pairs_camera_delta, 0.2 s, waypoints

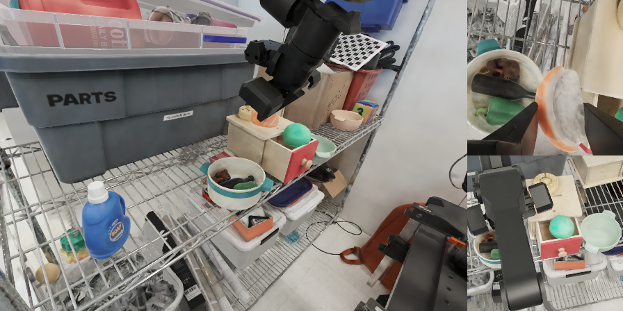R 66 -84 455, -33 56 76, 64 -45 62, 28. Camera 343, 9 -85 -51

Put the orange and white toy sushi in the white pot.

position x=-34 y=+33 z=+6 rotation rx=-1.1 ry=+2.4 rz=+0.1 grip=-6
